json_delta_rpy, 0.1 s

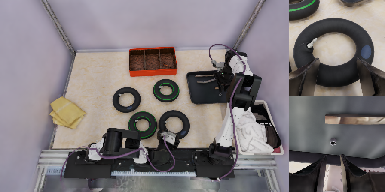R 390 -420 56, -1 0 -100, 25 -97 0, 25. L 125 -100 54, 88 -47 -10, -47 -88 2, 65. Camera -160 10 979, 48 4 -88, 1 -100 -4

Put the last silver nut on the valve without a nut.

{"right": {"position": {"x": 0.2, "y": 0.1, "z": -2.4}, "rotation": {"roll": 0.1, "pitch": 0.0, "yaw": -0.2}, "grip": 0.29}}
